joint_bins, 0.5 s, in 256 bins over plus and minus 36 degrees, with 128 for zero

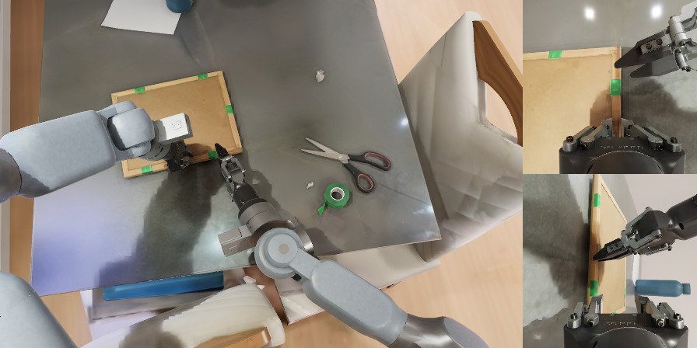R joints -22 75 -41 96 -50 -31 -22, 542 207 68, 73 59 -33, 29 17 94, 45. L joints 114 47 -50 -95 -77 19 21, 535 276 28, 28 -20 -94, -88 -44 -17, 13. Camera 105 21 1110, 36 8 -93, 21 -98 0

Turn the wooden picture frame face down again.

128 128 128 128 128 128 128 107 128 138 126 163 122 128 188 0
